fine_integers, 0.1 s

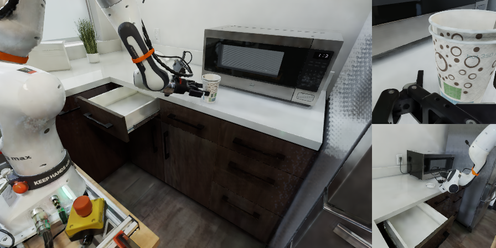R 687 -69 54, 76 -61 -23, -63 -77 -2, 87. Camera -44 -509 405, 66 51 -55, 62 -78 2
68699,-6859,5437,20556,-7522,16450,8724

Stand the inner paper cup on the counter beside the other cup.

65472,-5442,7961,21406,-8944,15008,8755
